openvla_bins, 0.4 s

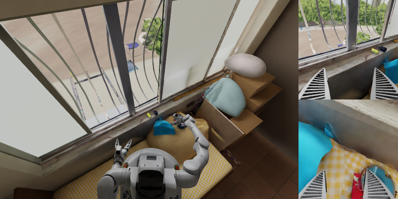R 298 268 1546, -29 22 93, 60 -71 35, 98. L -234 383 1165, 3 -47 88, 100 0 -3, 119. Camera 1675, -1 -64 -77

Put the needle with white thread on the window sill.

126 133 123 126 123 129 177 128 128 128 128 128 128 253
